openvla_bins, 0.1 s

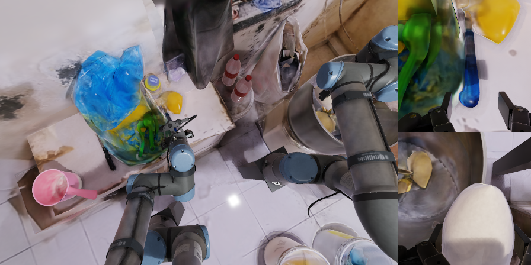R 529 -156 851, 3 32 95, -87 47 -13, 76. L -105 10 931, -18 -24 95, 92 -38 8, 55. Camera 1224, 0 -19 -98

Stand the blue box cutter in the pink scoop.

141 133 130 126 129 133 103 128 128 128 128 128 128 158
